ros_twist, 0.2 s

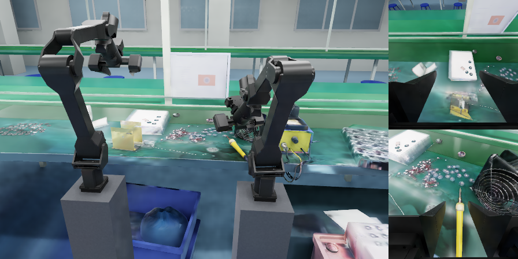R 304 -170 80, 64 29 -71, 42 -91 0, 44. L 352 261 273, 74 3 -67, 2 -100 -1, 86. Camera -655 -105 462, 92 8 -38, 8 -100 0

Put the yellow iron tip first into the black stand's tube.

right_twist: {linear: {x: -0.082, y: -0.058, z: -0.062}, angular: {x: 0.05, y: -0.09, z: -0.16}}
right_gripper: {position: 0.044}
left_twist: {linear: {x: 0.000, y: 0.000, z: 0.000}, angular: {x: 0.00, y: 0.00, z: 0.00}}
left_gripper: {position: 0.086}
